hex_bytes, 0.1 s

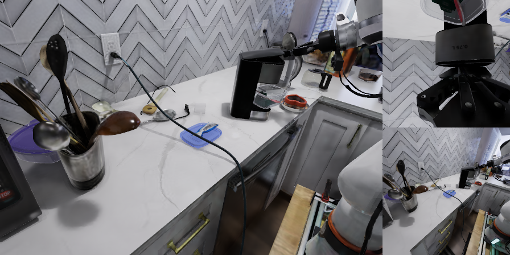R 386 194 879, -79 46 41, -47 -1 -88, 0. Camera 469, 3 53 84, 100 -6 0

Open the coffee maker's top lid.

71B83280D8507B6823FF2
